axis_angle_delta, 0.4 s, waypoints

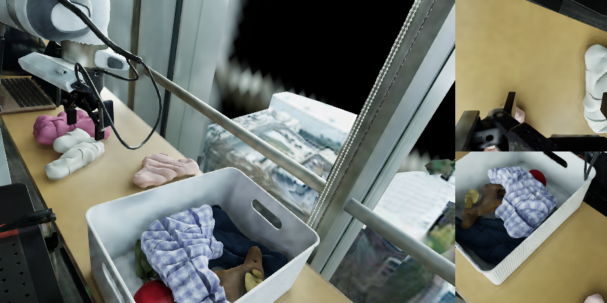R 449 244 187, -1 1 -100, -43 90 2, 88. Camera 293 -411 554, 61 63 -48, 78 -58 22

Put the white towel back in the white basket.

position: -2.1 17.7 -4.2; rotation: -0.06 -0.07 1.00 8.5; gripper: 8.8
